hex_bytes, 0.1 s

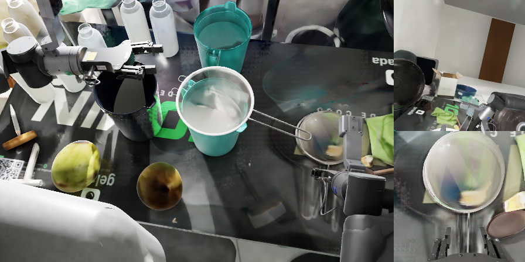R 284 828 261, 8 90 43, 98 0 -19, 46. L -115 527 404, 99 -8 -8, -10 -24 -96, 59. Camera 864, -5 90 42, 100 6 0

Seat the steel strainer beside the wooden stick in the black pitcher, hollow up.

80F7F7856806807806565800800800800800800281
